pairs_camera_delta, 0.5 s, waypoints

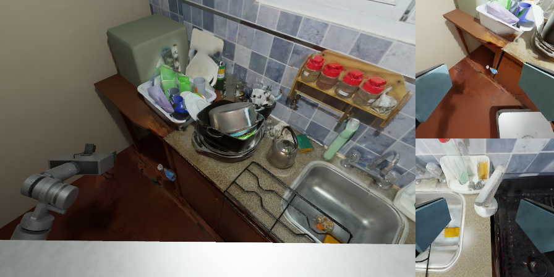R 829 317 529, 41 20 89, 69 57 -45, 82. L -388 61 725, 1 -16 99, 100 1 -1, 82. Base. Camera 1020, 0 -64 -77

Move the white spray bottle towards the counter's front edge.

R: position x=+0 y=+4 z=-1 rotation rx=-1.1 ry=-0.9 rz=-1.1 | L: position x=+0 y=+0 z=+0 rotation rx=+0.0 ry=+0.0 rz=-0.1 | base forward=+0 left=+0 turn_left=+0.0
